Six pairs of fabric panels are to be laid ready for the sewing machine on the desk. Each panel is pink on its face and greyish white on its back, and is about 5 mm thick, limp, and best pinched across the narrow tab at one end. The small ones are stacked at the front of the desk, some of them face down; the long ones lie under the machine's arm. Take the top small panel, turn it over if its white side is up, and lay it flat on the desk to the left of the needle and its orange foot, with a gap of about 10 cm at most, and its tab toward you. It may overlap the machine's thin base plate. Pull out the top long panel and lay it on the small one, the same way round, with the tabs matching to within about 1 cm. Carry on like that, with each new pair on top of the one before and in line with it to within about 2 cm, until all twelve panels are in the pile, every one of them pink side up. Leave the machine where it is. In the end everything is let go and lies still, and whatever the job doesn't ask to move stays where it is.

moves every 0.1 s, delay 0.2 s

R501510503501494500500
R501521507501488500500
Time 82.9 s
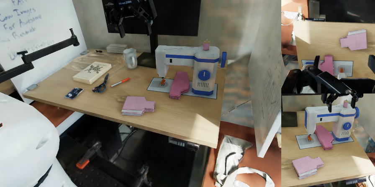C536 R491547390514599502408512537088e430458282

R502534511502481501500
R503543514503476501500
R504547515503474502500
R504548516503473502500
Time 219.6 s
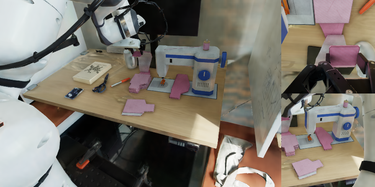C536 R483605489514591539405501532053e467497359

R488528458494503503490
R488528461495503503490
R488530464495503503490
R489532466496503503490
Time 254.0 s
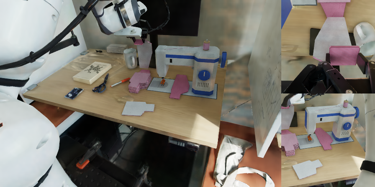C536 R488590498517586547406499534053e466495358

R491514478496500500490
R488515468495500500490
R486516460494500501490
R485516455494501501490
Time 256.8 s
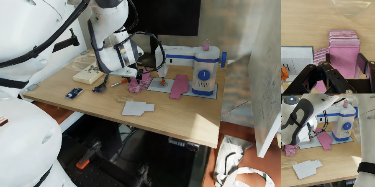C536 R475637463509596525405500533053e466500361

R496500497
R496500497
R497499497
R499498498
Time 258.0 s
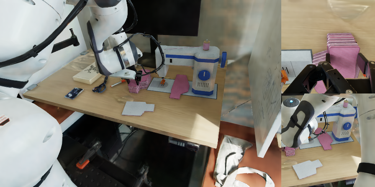C536 R474637462509596526406500534053e465499361

hold
hold
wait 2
R500500500500500500536
R500500500500500500536
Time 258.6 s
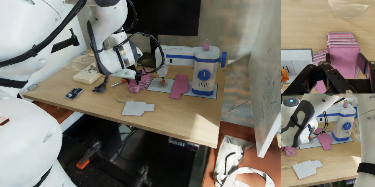C536 R474637462510596526406500534053e465499361

R500499500500500500535
R500498500500500500526
R499486494499506500516
R497474488499512501506
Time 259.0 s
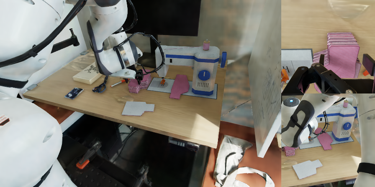C536 R474637462510596526406500534082e465498360

R501472479495518502500
R504474471490521504500
R509481467487522507500
R510488466486523509500
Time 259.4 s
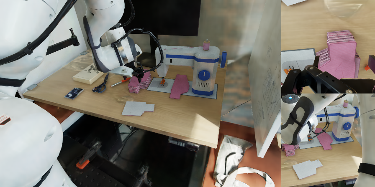C536 R475632460511596524411499545088e464495359

R510493466486522512500
R510496466486522513500
R509497468487522514500
R509496471488522515500
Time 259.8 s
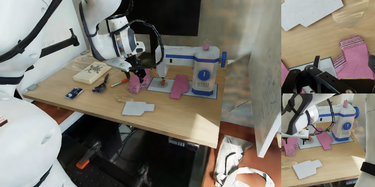C536 R480627449508599507425501566088e465489354

R508495474489522516500
R507494476490522517500
R507495478491521518500
R506496480492521518500
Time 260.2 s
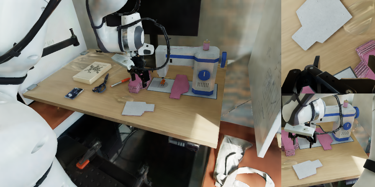C536 R484627439495600495442502582088e469488351

R505499483492520520500
R503502485493520521500
R502507490494519523500
R501512494495518524500
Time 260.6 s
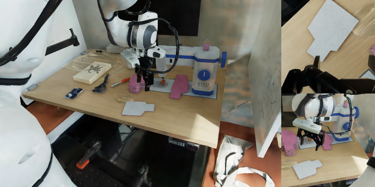C536 R488626430478597489461502592088e475489348

R501516498496517525500
R500517501497516527500
R500518503499516528500
R501517504501515528500
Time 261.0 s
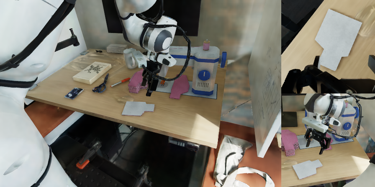C536 R490629425458590488480504598088e483494346

R503516504503515528500
R503515505504515528500
R504514505505516528500
R504513506506516528500
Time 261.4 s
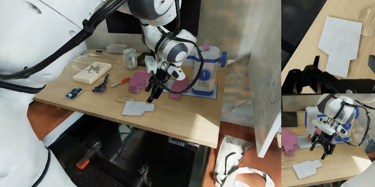C536 R492634421440579493494504600088e491502344

R505514507507516527500
R505514508508515525500
R504509510508512519500
R501508513508508514500
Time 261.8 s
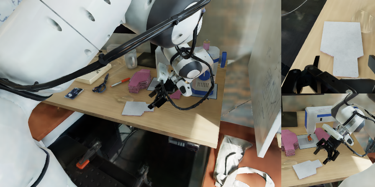C536 R493640418422562506511505599088e501513340

R499505515507504510500
R498503517507502507500
R498503516507502506500
R499504515506502506500
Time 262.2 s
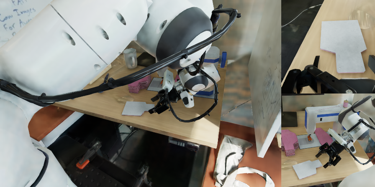C536 R493644417417555511517505599088e505520338

R500505513506502505500
R500506513506502505500
R500504512506502505500
R501501513506502504500
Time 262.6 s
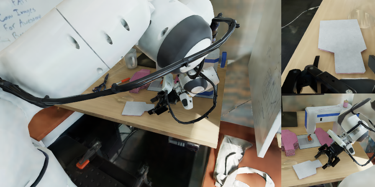C536 R492647418417554512517504598088e505523338

R501499513506502504500
R502498513506501504500
R502497512506501504500
R502498512506501504500
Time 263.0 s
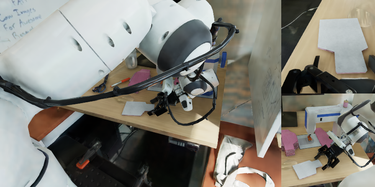C536 R492647418416553512517504598088e505524339

R501498510505501503500
R501499506503501503500
R501499503
hold
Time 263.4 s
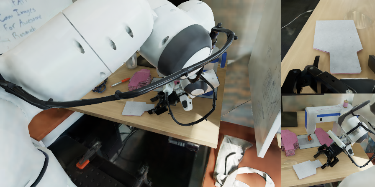C536 R492647421415551515518501598088e506526339

R501498499
R500498499
R499498499
hold
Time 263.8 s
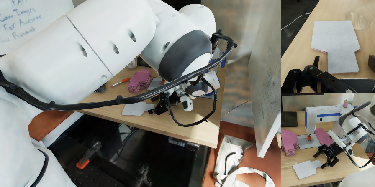C536 R493647421414549516519500598088e506528338

R499500499
R499500498
R499500498
R499500498
R499500498499500499494
R499500498499500499494
R500500498499500499488
R500500499499500499492
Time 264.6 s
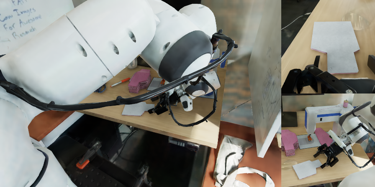C536 R493647421414549516519500598082e506528338

R501500499500500499488
R501500499500500499494
R501500499500500499462
R502500499500500499467
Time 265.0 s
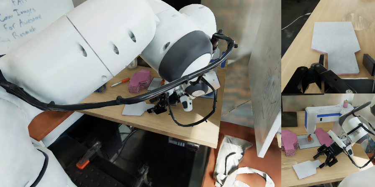C536 R492647421414549516518500598071e506527338

R502501499500500499469
R502501499500500499480
R502502499500500499483
R501502500500500499483
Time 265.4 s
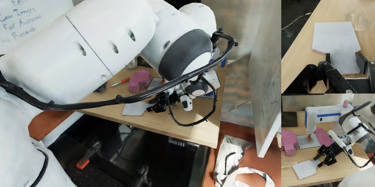C536 R493646421414549516518500598052e506527338

R501502500500500499483
hold
R500496501
R499490501
R496476501499500498490
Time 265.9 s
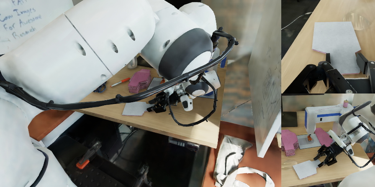C536 R493647421415550516518500598052e506526338

R493464502499500497490
R486448504498500491490
R480437505497501487490
R474429504495501483490
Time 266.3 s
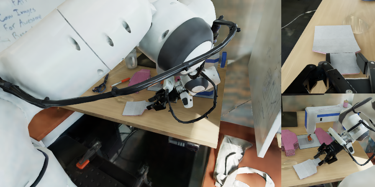C536 R493640421416553516518499598052e503517338

R470426501494501480490
R469427498493501479490
R469429496493501479490
R473438494494502481490
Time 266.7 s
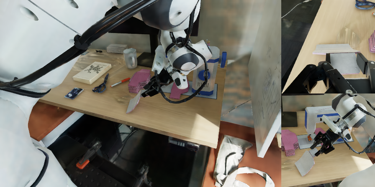C536 R487620425427567514517498599052e493496336

R477446495495502484490
R485465495497502490490
R491482496498502495490
R495495497
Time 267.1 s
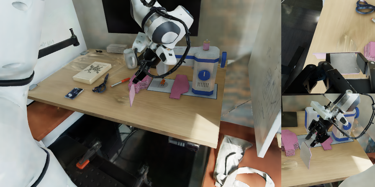C536 R481604424440579511517499599052e479479332

R497501500
R498502503
R499500505
R499499506
